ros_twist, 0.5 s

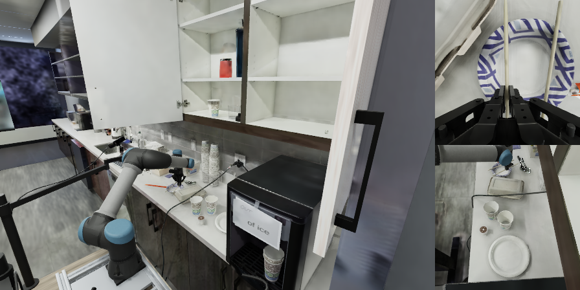R 659 477 60, 0 0 -100, -49 87 0, 5. Camera -248 -848 890, 69 66 -29, 69 -72 0

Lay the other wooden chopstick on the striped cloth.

twist: {linear: {x: -0.001, y: 0.000, z: -0.003}, angular: {x: 0.00, y: 0.00, z: 0.00}}
gripper: {position: 0.016}
